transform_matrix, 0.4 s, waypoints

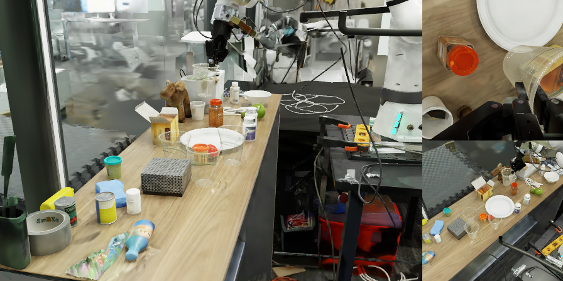R 623 -137 232, 15 37 -92, 32 86 40, 6. Camera 275 1392 533, 21 -91 -35, -97 -23 0
matrix: -0.934 0.322 0.153 0.623 0.356 0.857 0.372 -0.137 -0.012 0.402 -0.916 0.232; gripper: 0.006

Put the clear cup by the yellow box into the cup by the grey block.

matrix: -0.998 0.053 0.019 0.631 0.056 0.924 0.378 0.040 0.002 0.379 -0.926 0.233; gripper: 0.007
